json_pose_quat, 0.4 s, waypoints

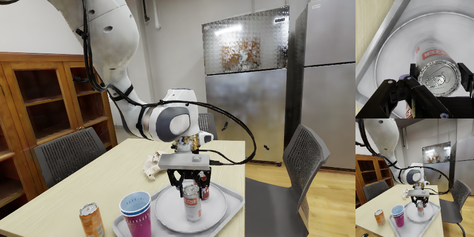R 473 -197 96, -1 0 -100, -10 99 0, 58. Camera -20 -358 490, 91 33 -25, 31 -94 -11
{"arm": {"position": [0.473, -0.197, 0.096], "rotation": [0.004, 0.053, -0.999, -0.001], "gripper": 0.058}}

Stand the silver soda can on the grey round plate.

{"arm": {"position": [0.471, -0.196, 0.100], "rotation": [0.003, 0.053, -0.999, -0.002], "gripper": 0.018}}
